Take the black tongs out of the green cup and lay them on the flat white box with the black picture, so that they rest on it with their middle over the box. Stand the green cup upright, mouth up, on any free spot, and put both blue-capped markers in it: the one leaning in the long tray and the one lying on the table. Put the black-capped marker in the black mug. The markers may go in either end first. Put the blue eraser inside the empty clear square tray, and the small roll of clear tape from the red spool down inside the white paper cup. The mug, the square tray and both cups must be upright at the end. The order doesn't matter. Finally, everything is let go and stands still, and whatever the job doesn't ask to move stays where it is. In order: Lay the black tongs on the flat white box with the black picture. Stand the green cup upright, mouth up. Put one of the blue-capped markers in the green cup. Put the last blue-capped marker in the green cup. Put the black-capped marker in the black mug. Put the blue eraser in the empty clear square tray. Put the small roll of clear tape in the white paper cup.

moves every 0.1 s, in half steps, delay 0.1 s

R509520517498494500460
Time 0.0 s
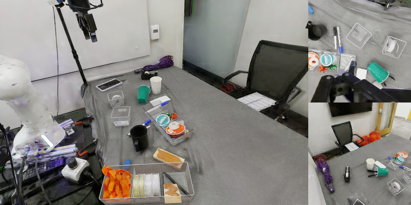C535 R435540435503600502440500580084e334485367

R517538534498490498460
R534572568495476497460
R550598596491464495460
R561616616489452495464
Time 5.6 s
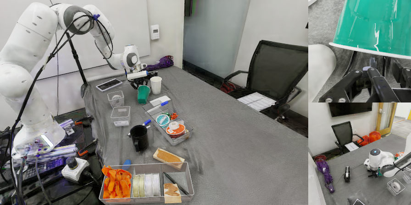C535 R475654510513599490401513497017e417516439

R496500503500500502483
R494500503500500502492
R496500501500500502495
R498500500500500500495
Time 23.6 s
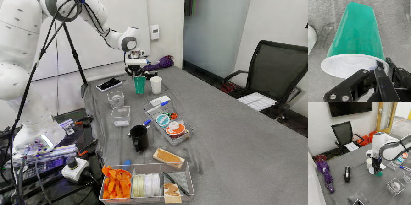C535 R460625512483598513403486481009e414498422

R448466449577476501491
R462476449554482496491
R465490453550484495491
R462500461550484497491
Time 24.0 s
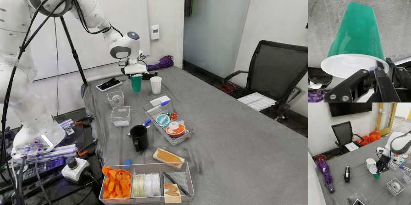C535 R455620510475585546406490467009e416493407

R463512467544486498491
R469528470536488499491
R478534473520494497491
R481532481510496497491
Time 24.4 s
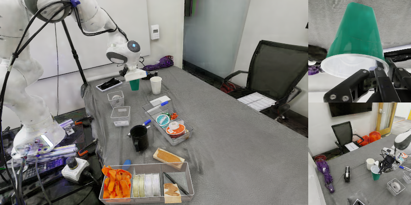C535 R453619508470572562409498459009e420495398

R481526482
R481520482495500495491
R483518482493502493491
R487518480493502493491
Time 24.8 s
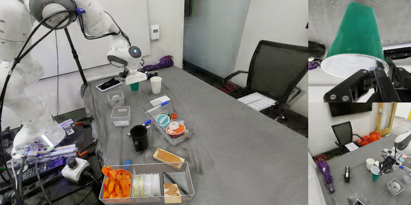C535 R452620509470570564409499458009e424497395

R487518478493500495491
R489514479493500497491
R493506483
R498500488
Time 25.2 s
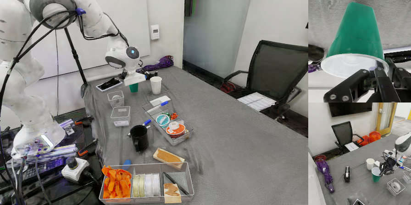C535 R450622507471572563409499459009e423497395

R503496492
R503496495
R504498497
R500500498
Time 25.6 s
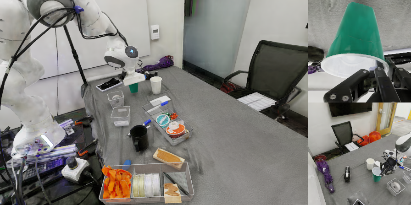C535 R450622506472573562409500459009e422496395

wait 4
R499500504
R499500504
R499500504
R499500504
R499498504
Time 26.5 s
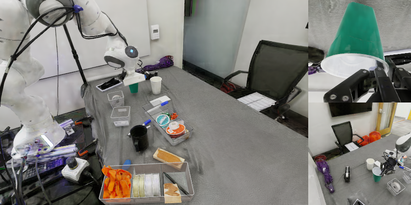C535 R450622505472573562409500459009e422496395

R501498504
R501498504
R503498504
R503498504
R504510514499500496491
R503522522497500490491
R503530522497500490491
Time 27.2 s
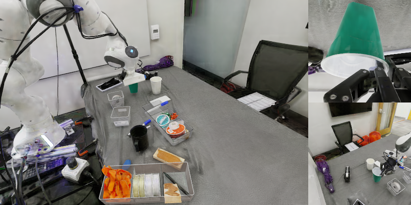C535 R450622506471573562409500458009e422496396

R505536518497502490491
R508538511499502492491
R511538506
R513536504
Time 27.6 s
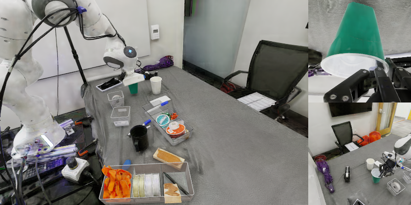C535 R449626508473575560409501458009e423497399

R513534506
R511526506
R509520507503498493491
R509516507503498493491
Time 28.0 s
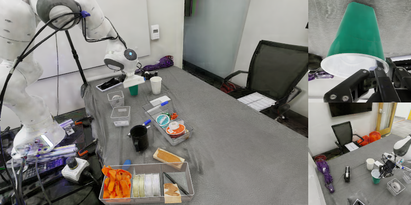C535 R449628508473575560409500460009e425499399

R511514506501498494491
R511512505501498492527
R511512505501498492528
R507510505501498494526
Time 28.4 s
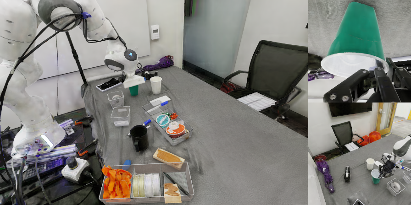C535 R450629508474576560409501459018e426500399

R503508504502498498518
R503504504502498498510
hold
hold
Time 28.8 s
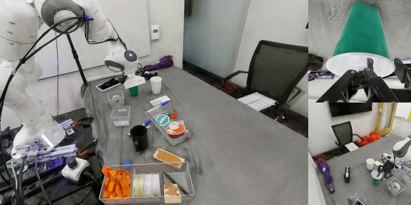C535 R450630508475576560409503458036e427501399

hold
R498496498
R498496498
R498498498
R498498498
R497498496
R499498496
R499498496
R499498496
R499498496
R499498496
R499498496
R497500496
R497500496
R495500497
R495500497
R497500496
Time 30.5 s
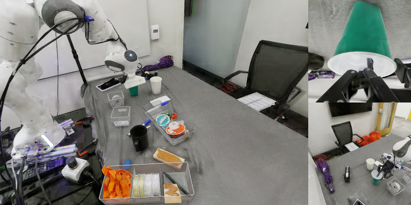C535 R450630509475575561409503458036e427501399

hold
hold
hold
hold
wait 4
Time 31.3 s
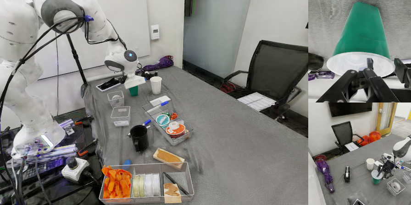C535 R450630508475576561409504458036e426500398

hold
R494476499
R492452497
R490430487496506503500
R489418477491514505500
R504438431473532508500
R520464388459548510500
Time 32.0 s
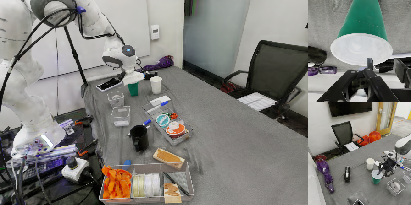C535 R451621506478577560407503463036e419494398

R535494351447562510494
R547512334441568511494
R551524333437572509494
R552528339439574511500
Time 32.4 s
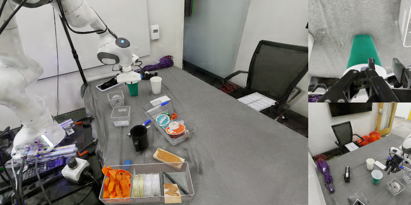C535 R459623483491591541400493494029e406485400

R550532345439576511500
R551536347441576511500
R552540345441576511500
R556542342441578511500
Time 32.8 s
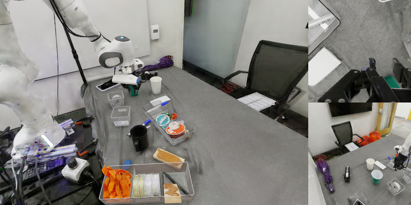C535 R467628459498599513406494533029e401483402

R561540346443574510500
R568540353445570510500
R567540373453560509500
R563542388461550508500
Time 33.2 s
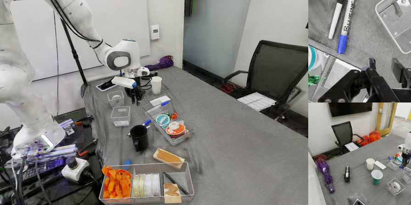C535 R474631434495599488423504564029e404484402

R551538418471536506500
R542532441477526505500
R530524469482516505500
R521518489488508504500
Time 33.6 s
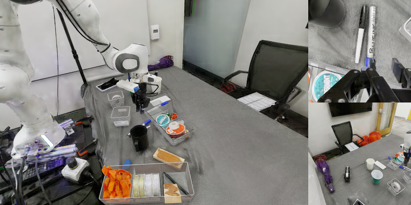C535 R480634422490597479433509574029e408487402

R514516498490504503500
R510514501492504503500
R510514499492504503500
R512514498492502503500
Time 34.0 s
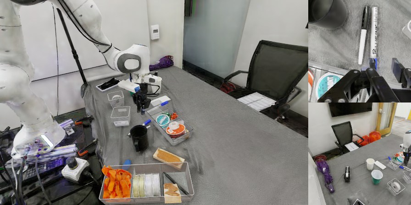C535 R480634422490597478434510575029e410488403

R510514499494502501500
R508512501
R504508499
hold
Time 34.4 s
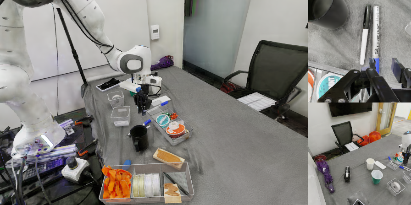C535 R481637422489596475435512575029e412489404

hold
R500496500
R498496500
R498496500
R496496501
R496496501
R496496501
R496496501
R498496498
R498496498
R496496499
R496496499
R496498499
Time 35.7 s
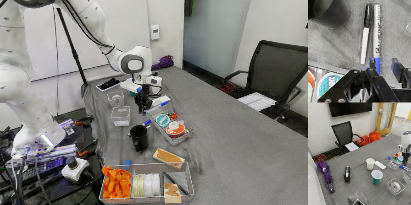C535 R482636422489596475435512575029e412490404

R496498499
R496500499
hold
hold
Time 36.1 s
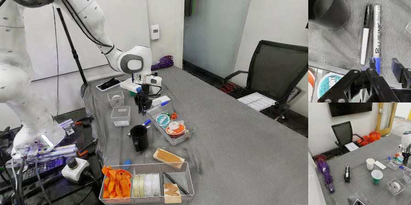C535 R481636422489596475435512575029e412489404

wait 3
R502526498
R501550494500498500500
R501576490
R505596489500498500500
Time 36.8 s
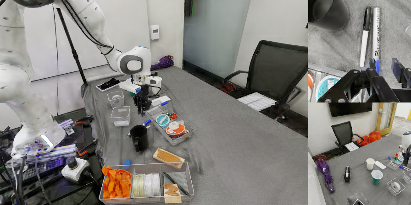C535 R480639421488596474434512574029e413490404

R505592491
R507578495
R512562498
R516550502
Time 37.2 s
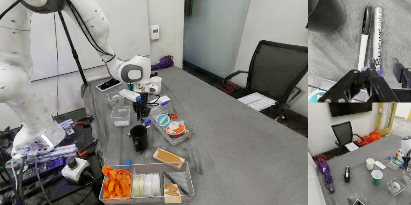C535 R478649419487596474433511574029e418494405

R518542501
R519540503
R521534503
R521528505
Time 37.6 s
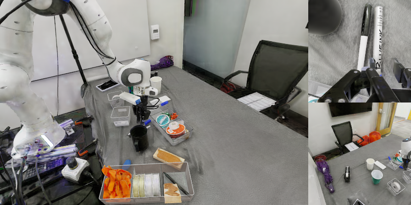C535 R477651419487596474433511574029e420496406

R521524505
R521522505
R521522507
R521522505
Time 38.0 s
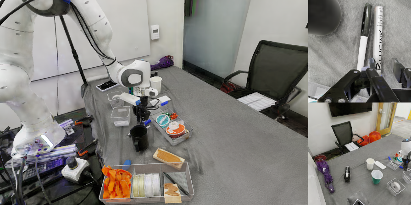C535 R478652419488596474433511574029e420497406

R519520505
R513516504
R508508503
R504502501
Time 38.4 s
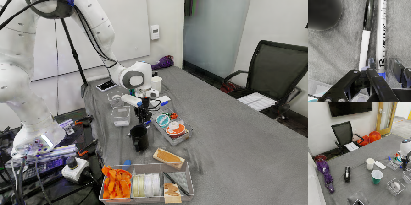C535 R480655419489596474434512574029e422498407

hold
R498496500
R496496499
R496496499
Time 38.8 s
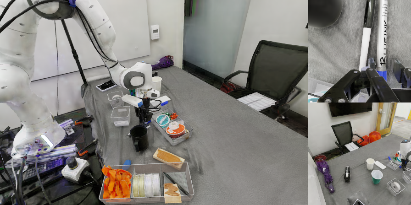C535 R480655419489596474434512574029e422499407

R496496499
R496496499
R496496499
R496496499
R496496499
R496496499
R496496499
R496496499
R496496499
R496496499
R498496498
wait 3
